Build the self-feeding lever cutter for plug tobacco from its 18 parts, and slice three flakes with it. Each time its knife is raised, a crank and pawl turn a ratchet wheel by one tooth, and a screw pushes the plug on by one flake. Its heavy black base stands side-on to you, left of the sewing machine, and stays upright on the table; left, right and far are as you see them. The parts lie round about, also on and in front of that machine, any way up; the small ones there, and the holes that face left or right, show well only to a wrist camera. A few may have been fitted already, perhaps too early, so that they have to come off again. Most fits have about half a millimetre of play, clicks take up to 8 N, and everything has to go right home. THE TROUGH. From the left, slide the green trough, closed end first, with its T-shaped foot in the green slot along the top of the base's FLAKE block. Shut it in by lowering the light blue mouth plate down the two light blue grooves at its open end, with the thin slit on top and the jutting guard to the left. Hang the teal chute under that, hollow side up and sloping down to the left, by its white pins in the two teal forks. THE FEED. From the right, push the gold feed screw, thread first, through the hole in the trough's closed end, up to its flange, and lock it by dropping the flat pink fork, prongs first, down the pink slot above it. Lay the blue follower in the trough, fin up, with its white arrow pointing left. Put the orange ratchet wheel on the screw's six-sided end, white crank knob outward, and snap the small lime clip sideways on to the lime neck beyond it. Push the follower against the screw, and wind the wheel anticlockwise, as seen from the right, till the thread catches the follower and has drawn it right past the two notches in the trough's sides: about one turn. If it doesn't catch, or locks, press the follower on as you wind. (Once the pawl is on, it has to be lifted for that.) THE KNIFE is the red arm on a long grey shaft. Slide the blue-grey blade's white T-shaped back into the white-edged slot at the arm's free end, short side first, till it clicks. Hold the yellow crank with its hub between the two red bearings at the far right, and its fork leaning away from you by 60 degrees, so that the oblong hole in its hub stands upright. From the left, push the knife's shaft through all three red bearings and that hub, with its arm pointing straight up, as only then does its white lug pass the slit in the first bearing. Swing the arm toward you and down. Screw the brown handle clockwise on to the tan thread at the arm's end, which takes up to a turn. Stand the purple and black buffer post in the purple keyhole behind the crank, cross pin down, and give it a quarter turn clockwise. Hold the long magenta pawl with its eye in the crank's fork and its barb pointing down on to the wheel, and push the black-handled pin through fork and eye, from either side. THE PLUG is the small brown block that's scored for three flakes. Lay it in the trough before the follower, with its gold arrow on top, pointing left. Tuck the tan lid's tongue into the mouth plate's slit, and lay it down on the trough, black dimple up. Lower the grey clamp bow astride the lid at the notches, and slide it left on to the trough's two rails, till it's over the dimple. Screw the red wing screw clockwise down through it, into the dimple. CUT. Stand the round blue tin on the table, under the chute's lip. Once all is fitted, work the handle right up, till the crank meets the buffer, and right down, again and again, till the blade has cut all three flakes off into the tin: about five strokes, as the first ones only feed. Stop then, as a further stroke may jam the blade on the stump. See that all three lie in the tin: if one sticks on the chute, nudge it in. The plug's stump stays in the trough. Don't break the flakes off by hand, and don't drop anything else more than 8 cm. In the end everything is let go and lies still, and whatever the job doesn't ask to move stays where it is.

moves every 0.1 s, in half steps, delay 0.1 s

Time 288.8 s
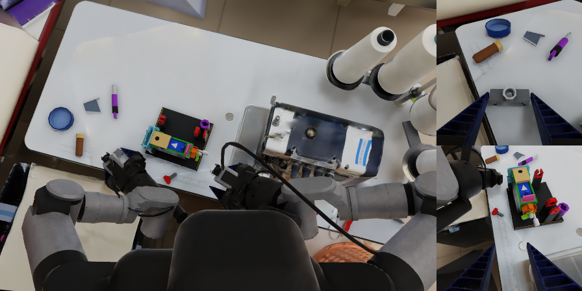C579 R495756278431567530544505590050e602681256 L417786297438549561570501571067e414703253

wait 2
L512488488
L524478475
L523480480490500488500
L512484490482500479500
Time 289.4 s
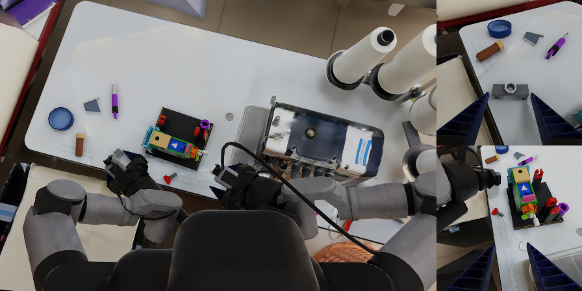C579 R495756278431567530544505590050e602681256 L420783293439554559570501571067e411701253

L503482506481500477505
L505488507479502473505e445452500
L502488510479502475500e444448496
L501490506479500475500
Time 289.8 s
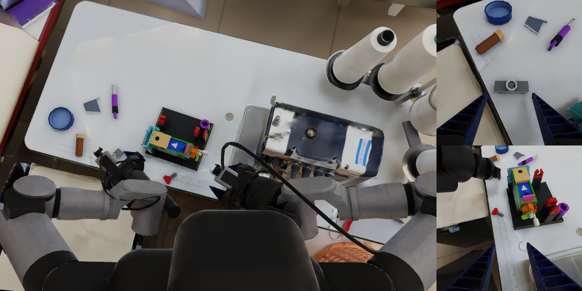C579 R495756278432567530544505590050e602681256 L420781293450572549570501571071e401692254

L501488508479500473500
L498484513479500475500
L502488510489500486500
L502492510
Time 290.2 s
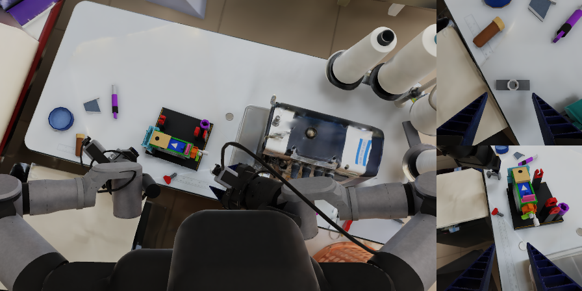C579 R495756278432567530544505590050e602681256 L420780294462584538570500571071e394683254

L505500503
L500498502
hold
L495508507
L494518511
